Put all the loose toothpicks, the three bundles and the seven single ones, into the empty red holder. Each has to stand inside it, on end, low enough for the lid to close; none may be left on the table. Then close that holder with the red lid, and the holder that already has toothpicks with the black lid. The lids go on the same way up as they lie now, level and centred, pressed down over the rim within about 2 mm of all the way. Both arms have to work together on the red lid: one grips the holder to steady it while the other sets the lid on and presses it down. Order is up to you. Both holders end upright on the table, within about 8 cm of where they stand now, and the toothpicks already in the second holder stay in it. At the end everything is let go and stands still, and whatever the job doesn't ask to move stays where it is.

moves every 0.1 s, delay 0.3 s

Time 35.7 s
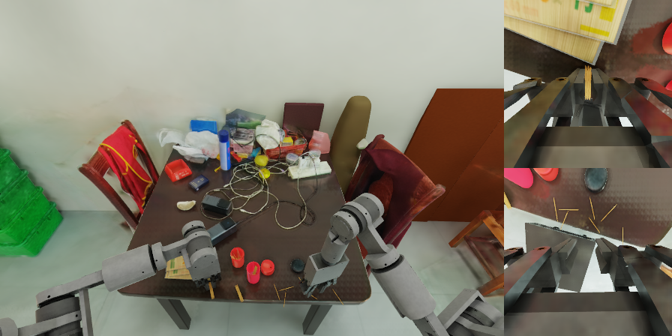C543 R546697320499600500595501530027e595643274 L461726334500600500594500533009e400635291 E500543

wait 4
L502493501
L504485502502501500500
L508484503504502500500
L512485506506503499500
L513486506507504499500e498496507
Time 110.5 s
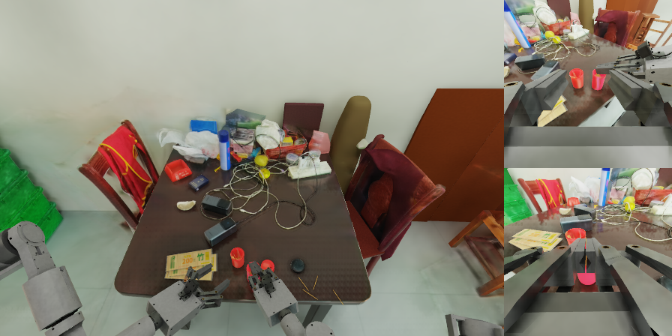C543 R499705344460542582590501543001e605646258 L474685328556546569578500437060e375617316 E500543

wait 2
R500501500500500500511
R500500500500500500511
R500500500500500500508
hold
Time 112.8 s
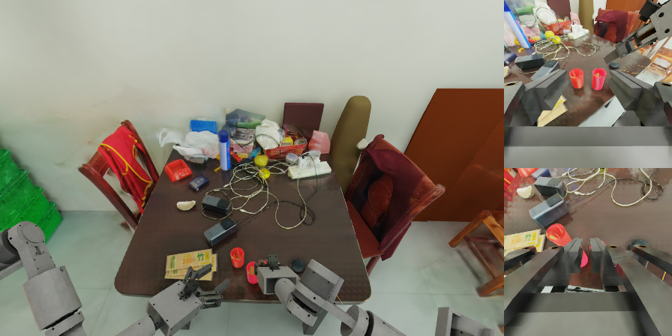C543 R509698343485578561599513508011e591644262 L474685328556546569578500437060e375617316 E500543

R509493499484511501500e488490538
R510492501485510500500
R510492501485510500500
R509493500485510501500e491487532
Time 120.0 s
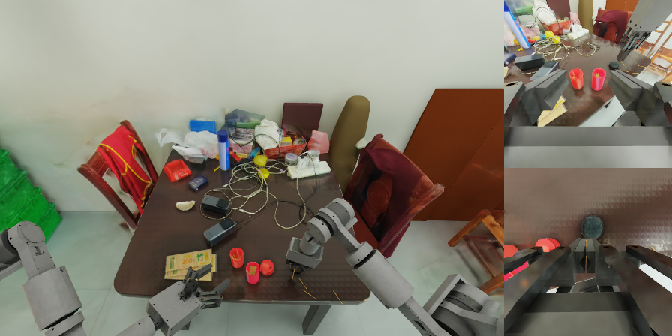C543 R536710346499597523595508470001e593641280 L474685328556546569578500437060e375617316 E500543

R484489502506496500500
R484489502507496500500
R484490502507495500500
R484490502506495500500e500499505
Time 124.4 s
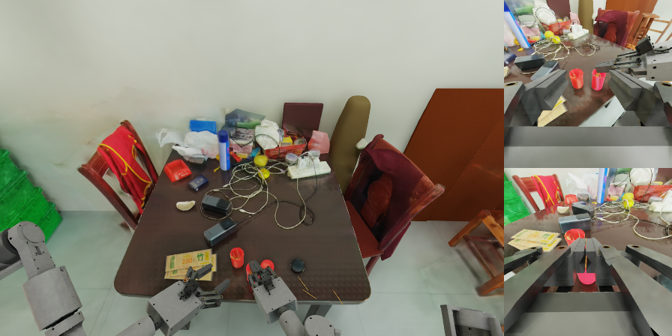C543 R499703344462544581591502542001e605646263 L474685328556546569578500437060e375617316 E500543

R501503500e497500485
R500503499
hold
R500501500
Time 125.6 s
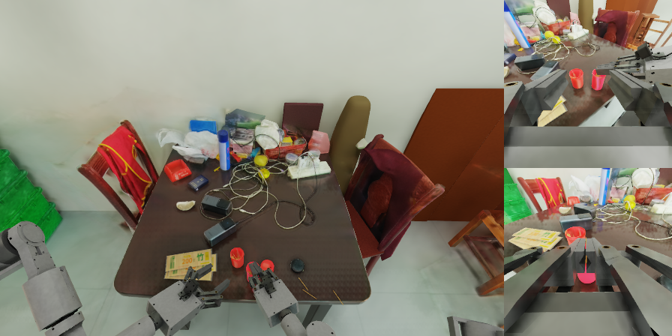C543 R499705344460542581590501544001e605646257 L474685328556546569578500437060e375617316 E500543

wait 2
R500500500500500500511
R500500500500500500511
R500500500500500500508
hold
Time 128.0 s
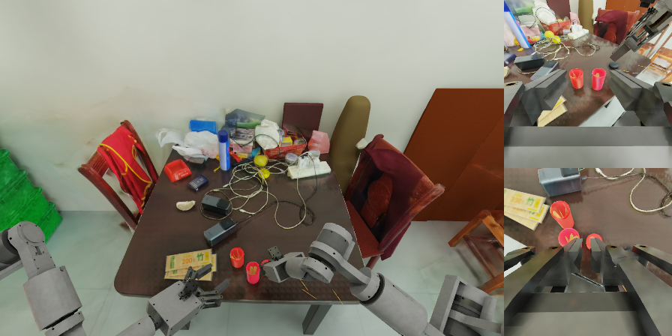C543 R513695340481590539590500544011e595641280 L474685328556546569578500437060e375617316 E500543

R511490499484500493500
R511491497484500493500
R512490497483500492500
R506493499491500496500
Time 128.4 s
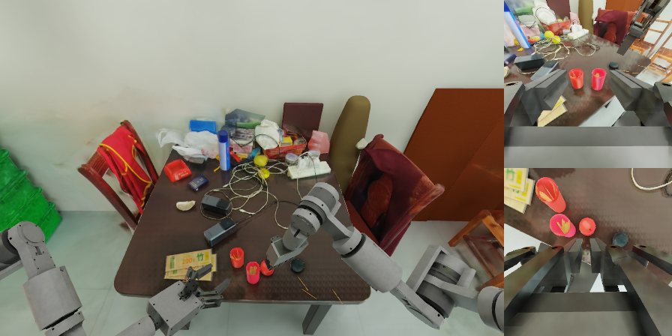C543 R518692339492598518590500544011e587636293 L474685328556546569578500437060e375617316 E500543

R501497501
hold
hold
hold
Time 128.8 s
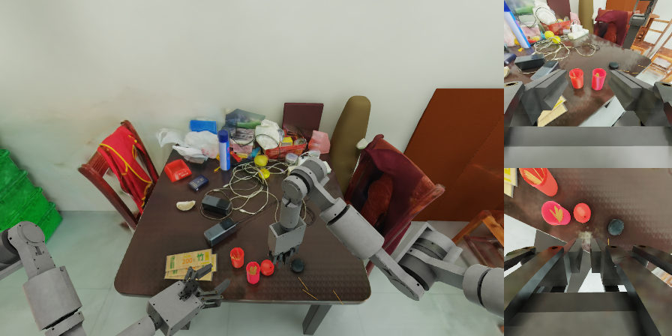C543 R522689338500600500590500544011e581629302 L474685328556546569578500437060e375617316 E500543

R509510500499501500500e508504497
R532533500498501501500e531517486
R563557497499501502500e558528470
R587569489e577530456
R598566482e580522450
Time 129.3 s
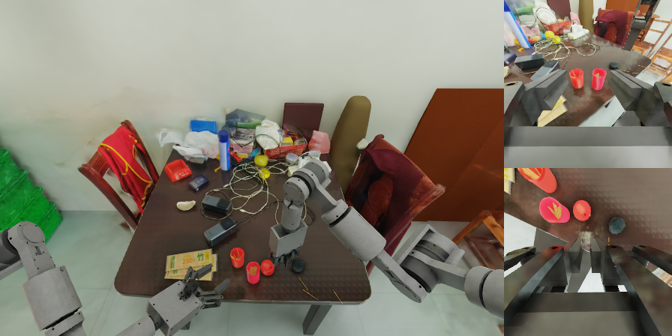C543 R525693338499600499590501544011e586631299 L474685328556546569578500437060e375617316 E500543

R591551479500500498500e569512453
R561530483501500497500e544504468
R524511492e517501487
R504502499
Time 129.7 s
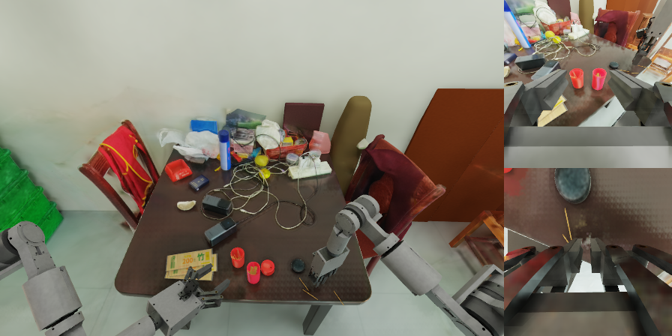C543 R561720333498600498590502544011e613641284 L474685328556546569578500437060e375617316 E500543

R500500500
hold
hold
R499501501
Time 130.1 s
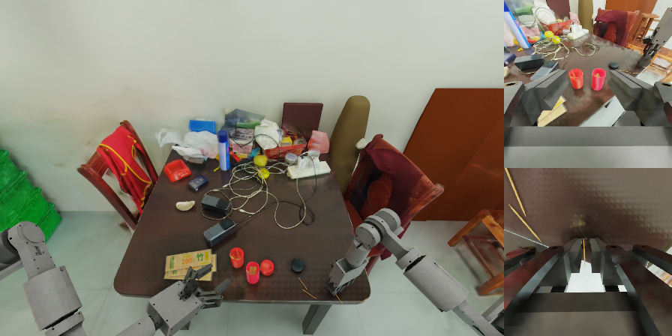C543 R572725331500600499590500544011e623642277 L474685328556546569578500437060e375617316 E500543

R498502501500499500500
R497502501
R498501500
R499502500
R500503500
R500503500
hold
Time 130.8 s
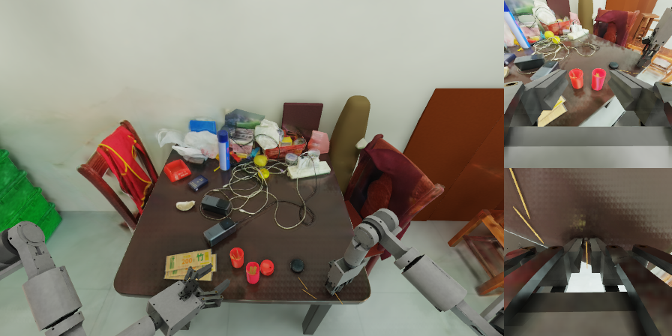C543 R571725331500600500590500545011e622642277 L474685328556546569578500437060e375617316 E500543

hold
hold
hold
hold
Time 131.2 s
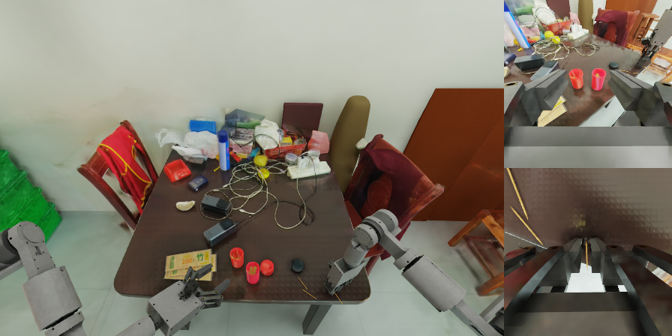C543 R570726331500600500590500545011e622642277 L474685328556546569578500437060e375617316 E500543

R500499500
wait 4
R500500500500500500494
R500500500500500500494
hold
R500500500500500500505
R500500500500500500505
hold
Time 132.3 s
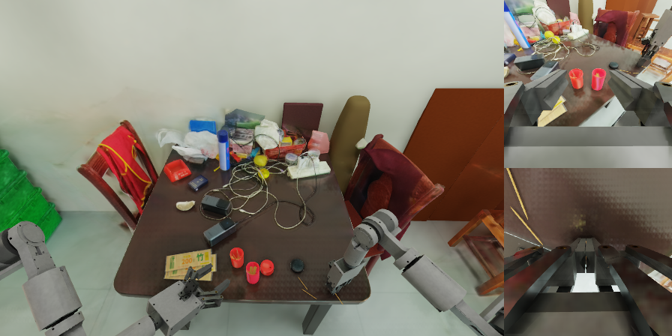C543 R571726331500600500590500545001e622642277 L474685328556546569578500437060e375617316 E500543

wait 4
R493490502
R487480503501500501500
R482481505503499502500
R480484506504500502500
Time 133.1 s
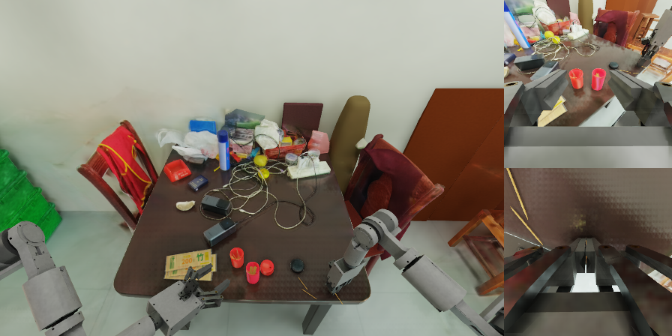C543 R570726331500600499590500545001e622642277 L474685328556546569578500437060e375617316 E500543

R479485506505500502500
R479486506505500502500
R480486505504500502500
R480486505504500503500
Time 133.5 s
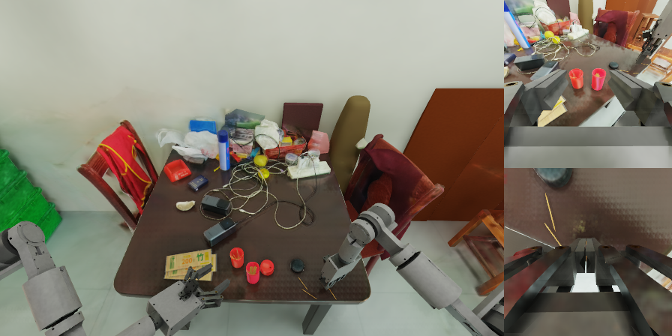C543 R563718333497600504589501545001e618642279 L474685328556546569578500437060e375617316 E500543

R480486505505500503500
R480486505505500502500
R481486505504500502500
R482486505504499502500
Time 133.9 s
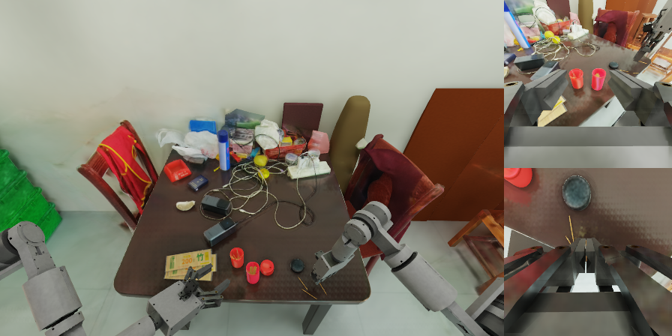C543 R553711335493599512589501545001e614643279 L474685328556546569578500437060e375617316 E500543

R482487504505500502500
R482488504505500502500
R482488504505500502500
R482487504505500503500
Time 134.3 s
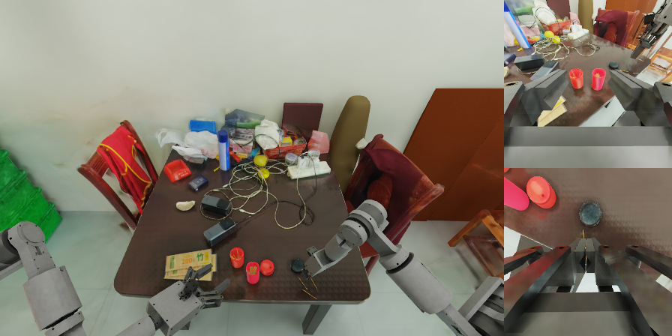C543 R546706337491598517589501545001e611643279 L474685328556546569578500437060e375617316 E500543

R482488504504500503500
R483489504504500502500
R485492504504500502500
R486495503504500502500
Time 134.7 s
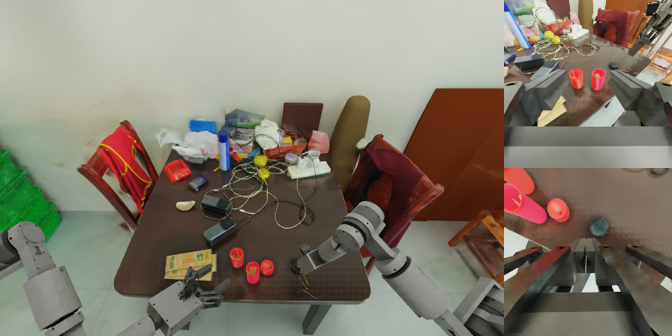C543 R539701339487596524589501545001e607643278 L474685328556546569578500437060e375617316 E500543

R488497502503500501500
R488498502503500501500
R487498503503500502500
R489498503503500502500
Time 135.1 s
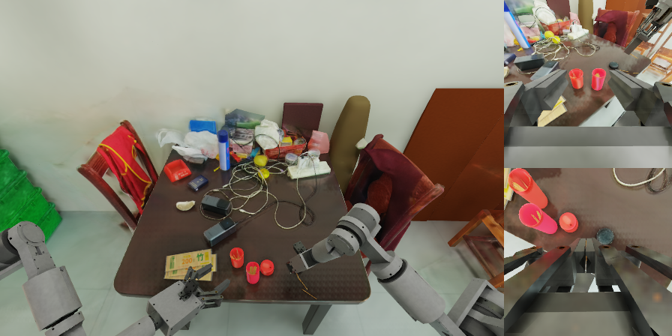C543 R532698340485594530589500545001e604643277 L474685328556546569578500437060e375617316 E500543

R489499502503500501500
R487499503504500501500
R489498502503500501500
R489498502503499502500
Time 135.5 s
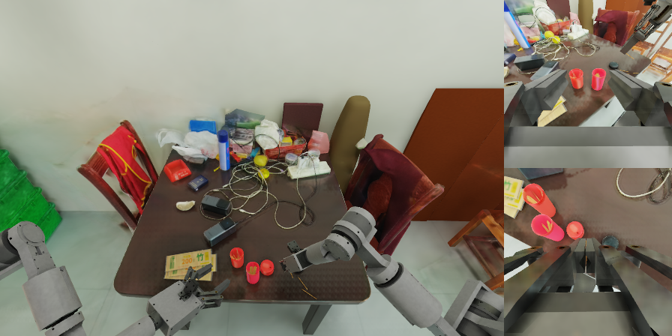C543 R526696342482592535589500545001e602643276 L474685328556546569578500437060e375617316 E500543

R487498503504500502500
R491499502
R490499502502500501500
R487498503504500502500
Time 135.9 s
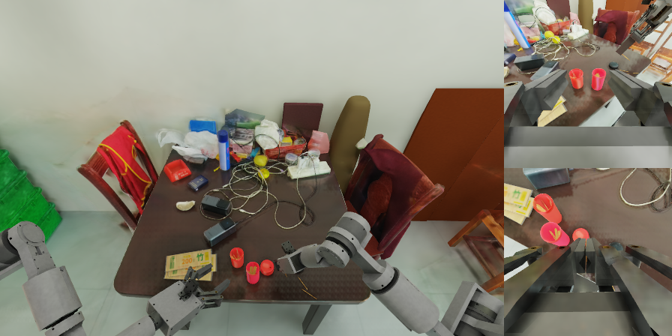C543 R522696343480590540589500545001e601644275 L474685328556546569578500437060e375617316 E500543

R491499501503499502500
R491499501503499502500
R488498503504500502500
R492499502
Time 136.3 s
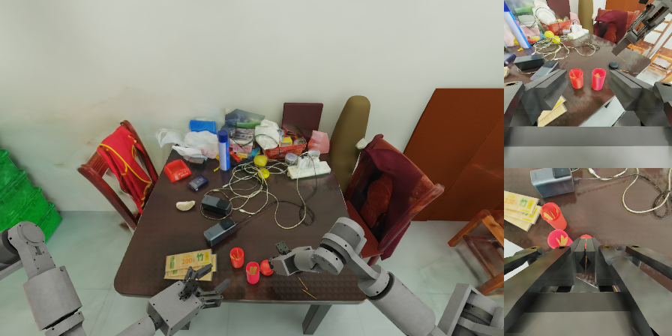C543 R517695344478587544589500545001e599644273 L474685328556546569578500437060e375617316 E500543

R492499501503500501500e500499504
R488498502504500502500e500500503
R486498502505500502500
R487498502505500502500
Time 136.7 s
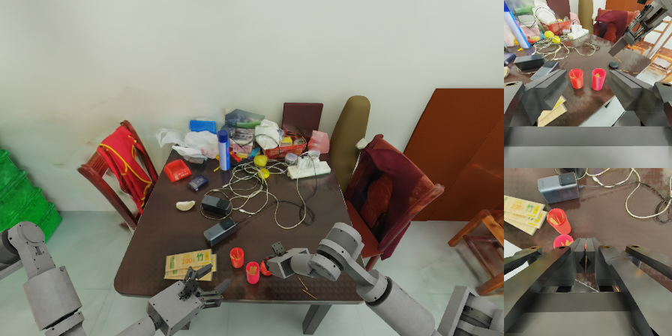C543 R512695344475584548589501545001e599644272 L474685328556546569578500437060e375617316 E500543

R487498502504500502500
R488498502504500502500
R488498502505500502500e500500502
R488498502505500502500e501500503
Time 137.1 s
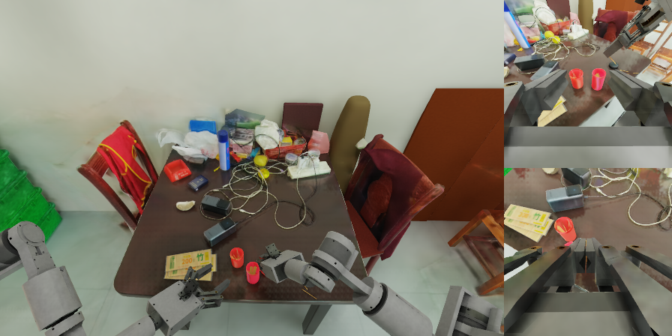C543 R508694345473580553589500545001e598644271 L474685328556546569578500437060e375617316 E500543

R489498502505499502500
R490498501504500502500
R490499501504500502500
R490500501505500502500
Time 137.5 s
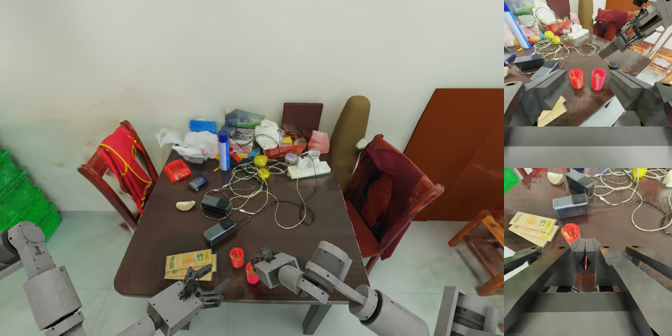C543 R502693346470576558589500545001e598644271 L474685328556546569578500437060e375617316 E500543

R492502501505500502500
R494505499504500502500e506501501
R497507499504500502500e509501501
R500507499505499502500
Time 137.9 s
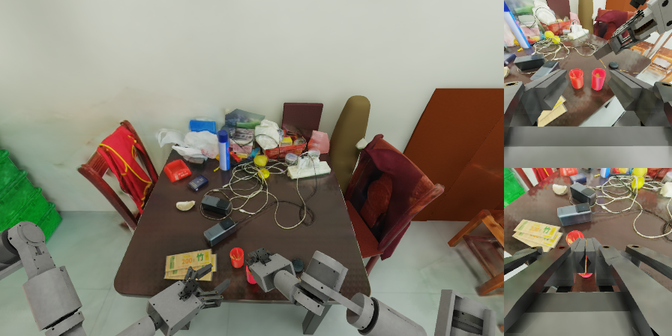C543 R498693347468570564590500544001e598645269 L474685328556546569578500437060e375617316 E500543

R501507498505499502500
R501508497505500502500
R501507498505500502500
R501507498504500502500
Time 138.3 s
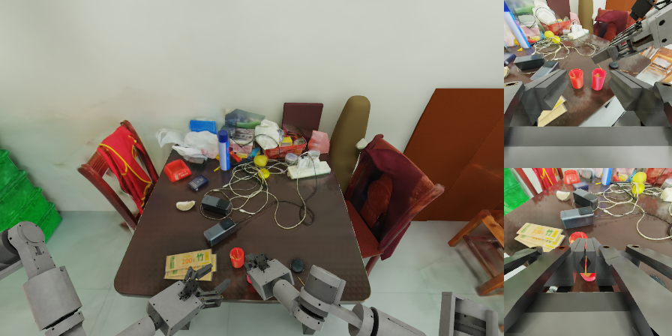C543 R497696346465564568589501545001e600645267 L474685328556546569578500437060e375617316 E500543

R501506498504500502500
R501506497505500502500
R501503498503500501500
R501503499503499500500e504500502
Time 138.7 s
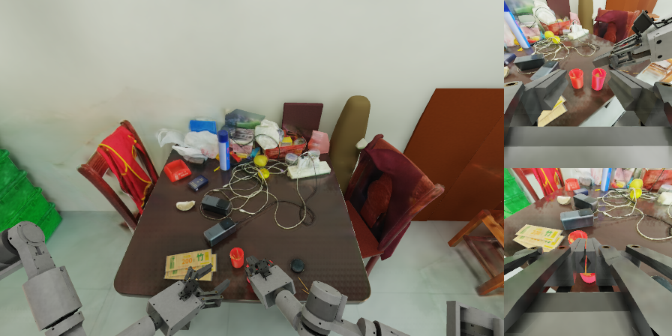C543 R497698345463558572590501544001e603646264 L474685328556546569578500437060e375617316 E500543

R501504499504500501500e504500501
R501503499
R500502499502499501500
R500503499503500502500
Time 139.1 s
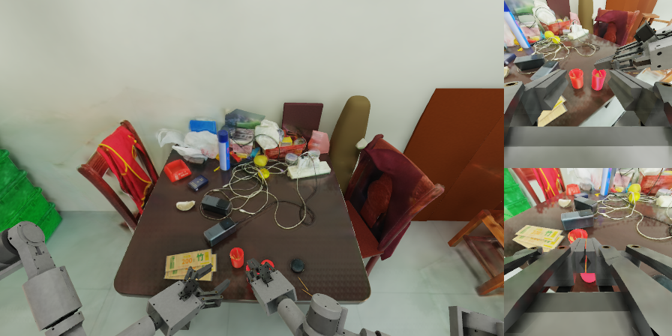C543 R498700344462554575590501544001e604646262 L474685328556546569578500437060e375617316 E500543

R501503498503500501500
R501503498503500501500
R501503499504500502500
R501502499503499501500
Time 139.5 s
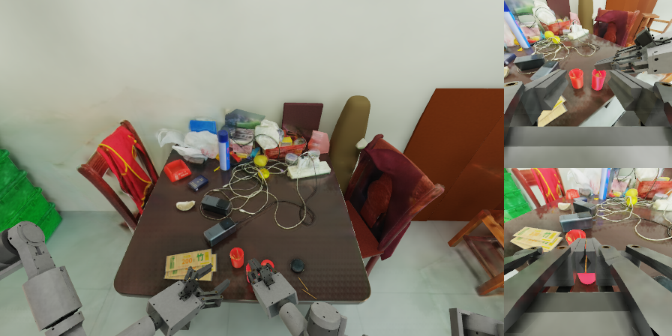C543 R499702345462550578590501544001e605646261 L474685328556546569578500437060e375617316 E500543

R500502498503499501500
R500503498504500501500
R500502498
R499501499
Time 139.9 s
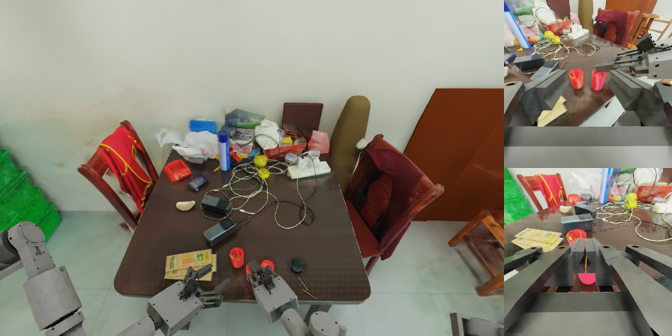C543 R498702344460545580590501544001e606646259 L474685328556546569578500437060e375617316 E500543

R500502500
R500503500
R500503500
hold
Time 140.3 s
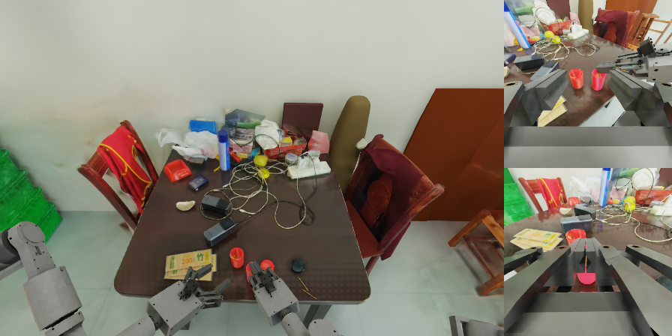C543 R499703343460543581590500544001e606646258 L474685328556546569578500437060e375617316 E500543

R500501500
hold
R500501500e498500494
Re498500494
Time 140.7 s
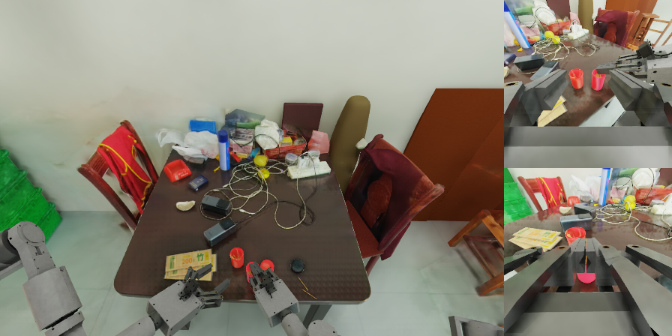C543 R499705343460543581590500544001e606646257 L474685328556546569578500437060e375617316 E500543

hold
hold
hold
hold
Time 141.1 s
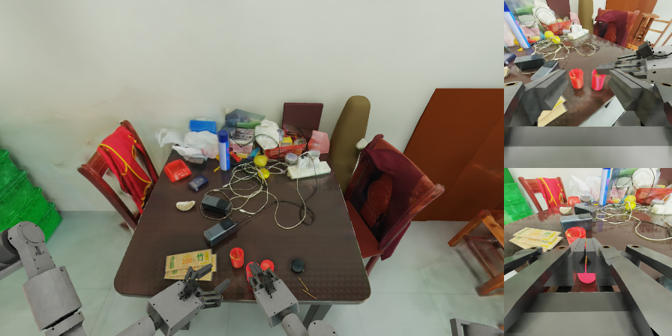C543 R499705343460543581590500544001e605646256 L474685328556546569578500437060e375617316 E500543

hold
hold
R500500500500500501511
R500500500500500501511
R500500500500500500508
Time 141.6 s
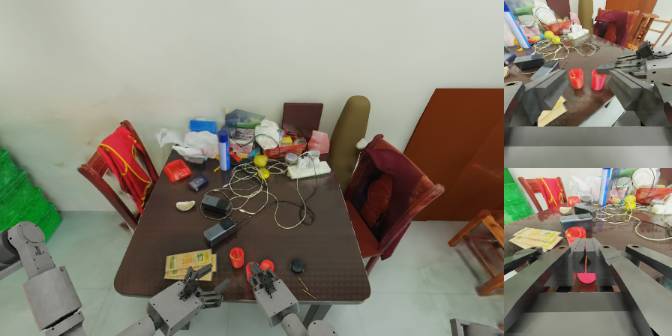C543 R499705343460543581590500544001e605646256 L474685328556546569578500437060e375617316 E500543

hold
hold
hold
R500493500
